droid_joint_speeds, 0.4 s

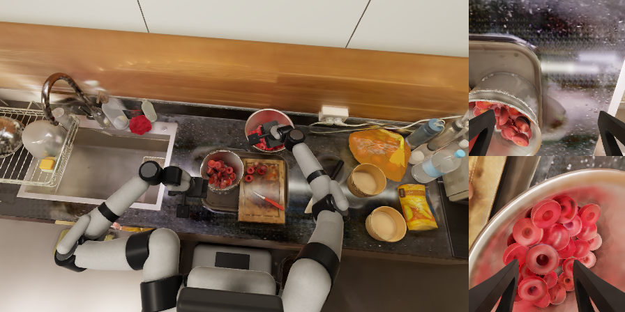R joints -47 21 -45 -63 -32 -3 -63, 595 -103 119, 18 21 -96, 88 39 26, 47. L joints -5 72 -6 -142 -24 -50 -91, 316 175 188, 4 -2 -100, -1 100 -2, 89. Camera 54 5 1173, 39 2 -92, 8 -100 1

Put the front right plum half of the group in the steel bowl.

[-0.19, 0.74, -0.28, -1.01, 0.49, 0.39, -0.06, 0.31, 0.00, 0.00, 0.00, 0.00, 0.00, 0.00, 0.00, 0.01]
